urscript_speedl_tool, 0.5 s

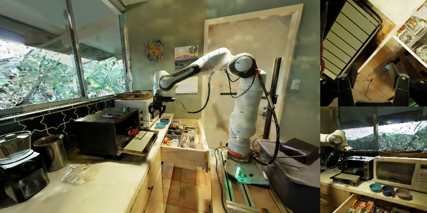R -41 271 843, -13 99 2, 90 11 43, 58. Camera 486, -1 22 98, 100 4 0

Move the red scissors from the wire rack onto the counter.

speedl(in_tool([0.011, -0.117, 0.035, 0.01, 0.01, 0.46]), a=5)
rq_move(85)
